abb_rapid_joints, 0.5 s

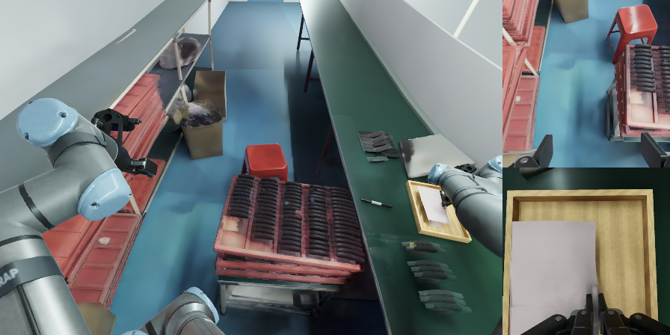R joints -117 -134 -74 -51 94 -19, 652 -769 57, 21 -3 -98, -15 -99 0, 9. L joints -44 -54 -111 -85 71 41, 376 376 421, 47 1 -88, 3 -100 1, 88. Camera -60 53 931, 69 3 -72, 7 -100 3
T_ROB_R: MoveAbsJ [-117.4,-134.0,-74.0,-51.0,94.1,-18.8], vmax, fine, tool0;
T_ROB_R: g_MoveTo 8.6;
T_ROB_L: MoveAbsJ [-44.0,-54.0,-110.7,-84.8,70.9,40.5], vmax, fine, tool0;
T_ROB_L: g_MoveTo 87.6;

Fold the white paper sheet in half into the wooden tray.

T_ROB_R: MoveAbsJ [-117.7,-135.5,-74.5,-49.1,94.1,-19.1], vmax, fine, tool0;
T_ROB_R: g_MoveTo 0.0;
